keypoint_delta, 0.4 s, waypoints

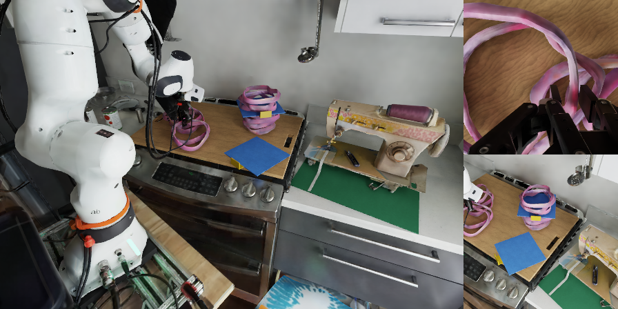R -237 522 983, -17 93 33, -58 -36 73, 28. Camera 646, -1 59 81, 100 2 0

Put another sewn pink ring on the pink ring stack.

R497505499497496511505500500
